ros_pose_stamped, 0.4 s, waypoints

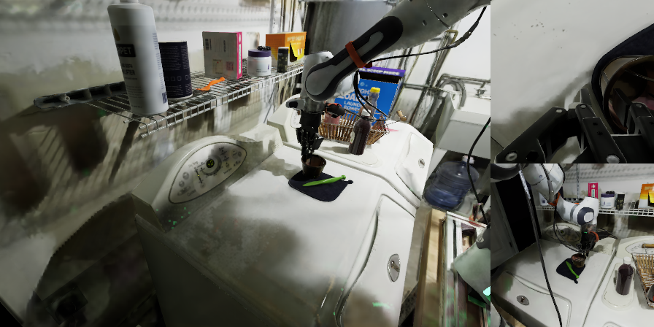R 553 -112 71, -10 6 -99, -85 51 12, 26. Camera 287 661 505, 49 -69 -53, -80 -59 3
pose: {position: {x: 0.5534, y: -0.1124, z: 0.0708}, orientation: {x: 0.491, y: -0.869, z: -0.052, w: 0.028}}
gripper: {position: 0.0257}

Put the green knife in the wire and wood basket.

pose: {position: {x: 0.5069, y: -0.1247, z: 0.1347}, orientation: {x: 0.501, y: -0.860, z: -0.080, w: -0.049}}
gripper: {position: 0.0350}
